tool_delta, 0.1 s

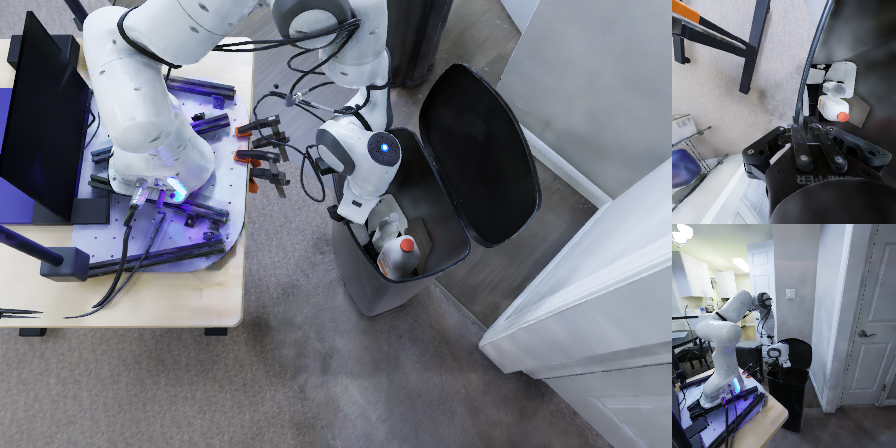R 23 1345 431, -19 98 -9, 91 21 36, 14. Camera 1206, 0 96 30, 100 0 0

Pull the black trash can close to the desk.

R500478518493501500486
